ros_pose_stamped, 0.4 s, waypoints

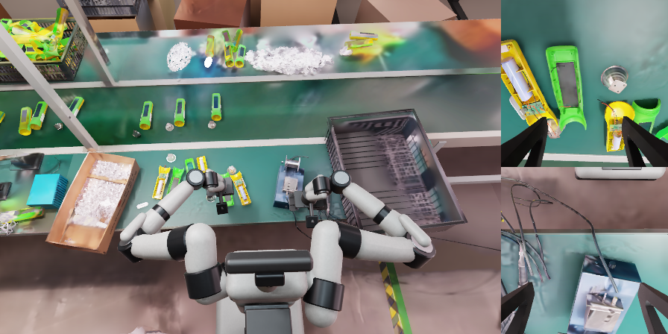R 300 -177 183, -1 0 -100, -2 100 0, 89. L 402 159 123, 18 5 -98, -14 99 2, 62. Camera -135 36 1303, 48 0 -87, -2 -100 -1
right_pose: {position: {x: 0.3004, y: -0.1769, z: 0.1832}, orientation: {x: 0.009, y: -1.000, z: 0.002, w: 0.003}}
right_gripper: {position: 0.0894}
left_pose: {position: {x: 0.4020, y: 0.1592, z: 0.1228}, orientation: {x: -0.071, y: 0.993, z: 0.017, w: 0.090}}
left_gripper: {position: 0.0617}

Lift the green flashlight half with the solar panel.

right_gripper: {position: 0.0892}
left_pose: {position: {x: 0.4203, y: 0.1511, z: 0.1003}, orientation: {x: -0.084, y: 0.991, z: 0.015, w: 0.105}}
left_gripper: {position: 0.0614}
